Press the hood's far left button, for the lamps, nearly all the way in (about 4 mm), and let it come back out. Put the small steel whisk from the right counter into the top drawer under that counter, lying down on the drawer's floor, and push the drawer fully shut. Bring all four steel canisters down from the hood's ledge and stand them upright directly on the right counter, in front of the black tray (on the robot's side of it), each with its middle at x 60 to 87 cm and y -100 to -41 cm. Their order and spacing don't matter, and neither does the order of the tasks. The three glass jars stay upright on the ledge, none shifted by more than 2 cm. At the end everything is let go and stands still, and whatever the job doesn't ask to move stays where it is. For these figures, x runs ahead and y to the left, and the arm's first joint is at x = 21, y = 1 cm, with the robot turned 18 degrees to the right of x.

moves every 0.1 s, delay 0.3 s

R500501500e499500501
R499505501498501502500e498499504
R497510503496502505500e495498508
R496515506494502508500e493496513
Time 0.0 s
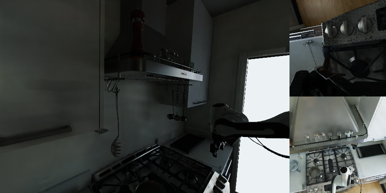C504 R625608434519597518418525449087e658538311

R495517508493502510500e491496516
R495520509492504512500e491496519
R494521512492505514500e490495523
R495523516492506516500e490496526
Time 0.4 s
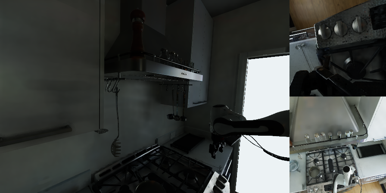C504 R624614435509599510414513450087e656537316

R496523519493507518500e491497529
R498523523494509519500e492498532
R501522527495511520500e494499534
R505522532496512520500e496501537
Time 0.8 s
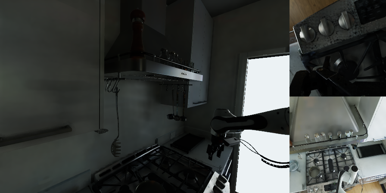C504 R622622440490599499410491458087e653535324

R512522537498514520500e499503538
R518522539500516520500e502504538
R525523541502518520500e506506537
R533524542503519518500e508508537
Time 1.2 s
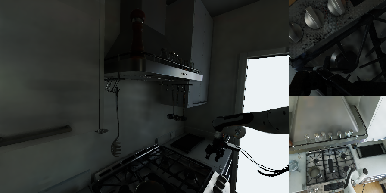C504 R625634454458591497412458479087e652536341

R540525542504520516500e511510537
R547526540505522515500e513512535
R555527537506523513500e517513532
R560529532506523510500e518515530
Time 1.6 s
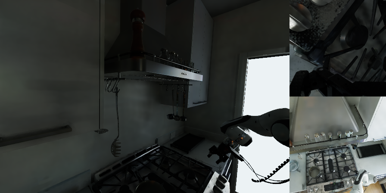C504 R637643469439578513421439499087e654538354

R561530527506522508500e519516528
R563531521505522507500e519516525
R564531515505521506500e520517523
R561529510504520503500e519516519
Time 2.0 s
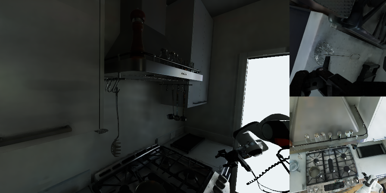C504 R662655483436565541437425519087e661544368

R556527504503518502500e517514515
R550525501503516501500e516513512
R544522499502514501500e514512510
R536518497501511500500e511510508
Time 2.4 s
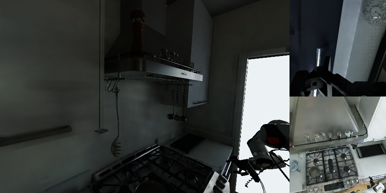C504 R689668488448558563451419533087e669551377

R524512498501507500500e507507505
R513506499501505500500e504504503
R505503500e502502501
hold
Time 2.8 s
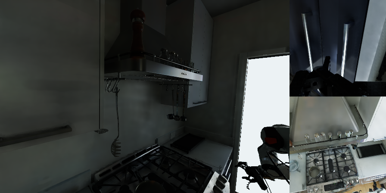C504 R707677486460556573459418540087e675555380

hold
hold
hold
R497504507500500500460
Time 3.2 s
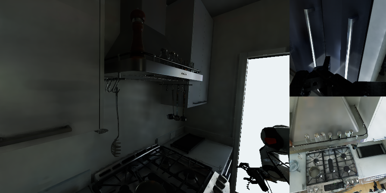C504 R708678486462555574460418541087e675556381

R493509514500500500460
R490516521500500500460
R489519523500500500460
R490518524500500500467
R491517524500500499478
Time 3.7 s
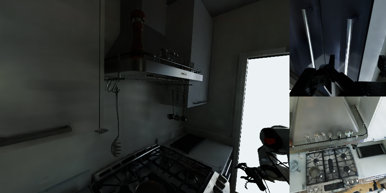C504 R706680490461555574460418541069e675558383

R491516523500500499488
R490516522
R493513517
R495511514
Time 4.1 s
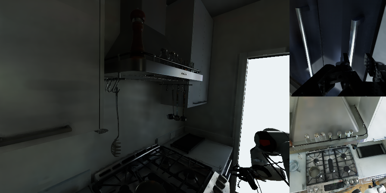C504 R701688500461555574460418541031e675565391

R496508510
R496507509
R498504506500500500469
R500501503500500500469
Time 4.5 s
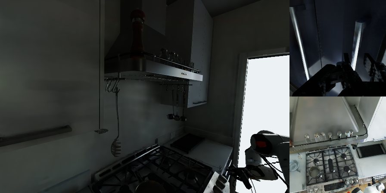C504 R698693506461555574460418540031e675570395

R501501500500500500472
R500501500500500500483
R500500500500500500487
R500500500500500500487
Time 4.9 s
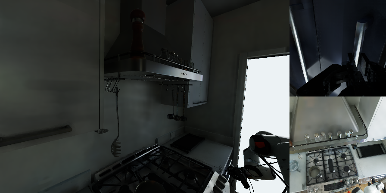C504 R697693508462555574460418540015e675571396

R504500496500500500487
R507500493
R516500484
R524500476
R529500471
R529500471
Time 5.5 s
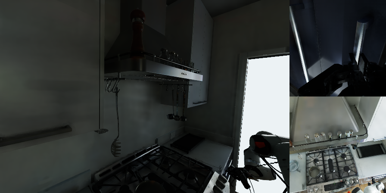C504 R698693507462555574460418540013e675571395

R527500474
R525500475
R526500475
R528500473
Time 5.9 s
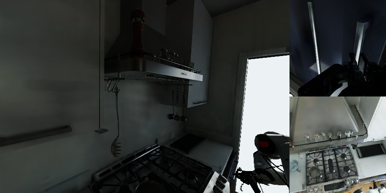C504 R710693495462555574460418540013e680569391

R528500473
R528500473
R527500474
R525500477
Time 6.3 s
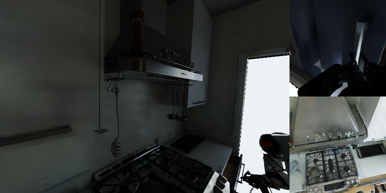C504 R719693486461555574460418540013e684568389

R517500484
R513500488
R511500490
R512500489
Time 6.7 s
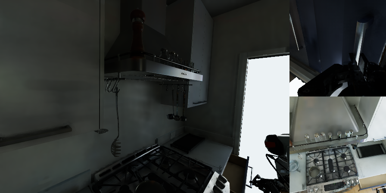C504 R730693476462555574460418540013e688567386

R513500488
R511500490
R508500493
R506500496
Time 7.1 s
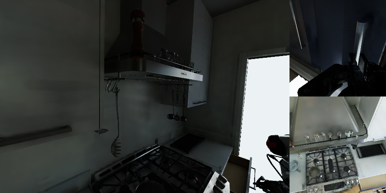C504 R733693473462555574460418540013e689567385

R506500495
R508500493
R509500492
R507500494
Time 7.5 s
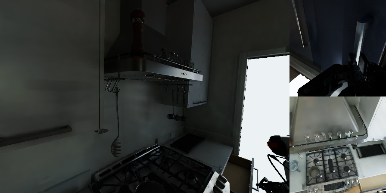C504 R735693470462555574460418540013e691567384

R504500497
hold
hold
hold
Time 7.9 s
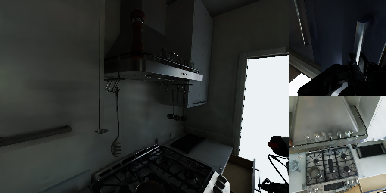C504 R737693468462555574460418540013e692568383

R501500500500500500519
R501500500500500500519
R501500500500500500519
R499501499500500501510
R501496493
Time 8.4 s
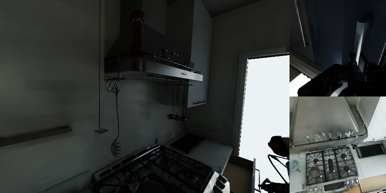C504 R737693468462555574460418540017e692568383

R505491488
R507484484499501500500
R506481484
R501472492495506501500
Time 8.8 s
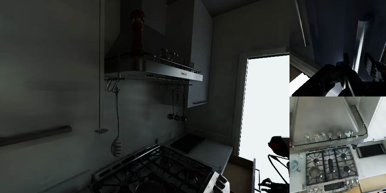C504 R739692466462555574460418540032e691566382

R498465499491511503500
R492459503489513502500
R490459503488514502500
R487469502489514502500
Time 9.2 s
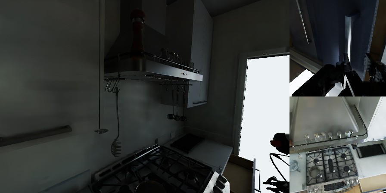C504 R741681463467559574466420549032e687559376

R483475504490512502500
R475485506490512503500
R472488507490512503500
R469491508491511502500
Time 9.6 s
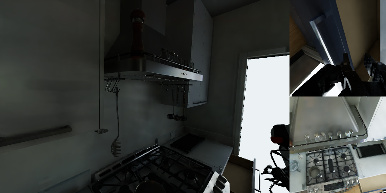C504 R736666465479569569480428566032e674547369

R469493509491511501500
R469495508491511502500
R469495508491511502500
R470494508491510502500
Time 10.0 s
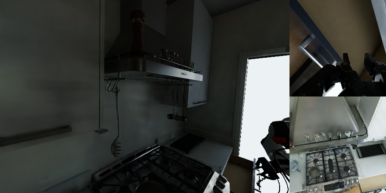C504 R726662469486576563494436576032e667543365

R470494508491510501500
R469494508491511501500
R469494507492511502500
R470494507491511502500
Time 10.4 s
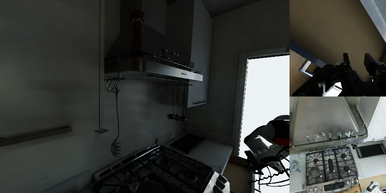C504 R711660474493584553510448585032e660541362

R472493507491511502500
R470494508491511502500
R469493510492511502500
R471493509491511501500
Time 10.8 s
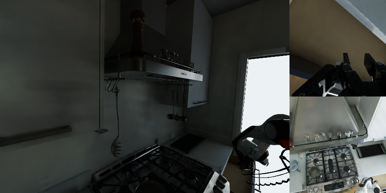C504 R699658477498590544524457587032e657540361

R471493509491510501500
R471494510491510502500
R471495510491511502500
R471496510491511502500
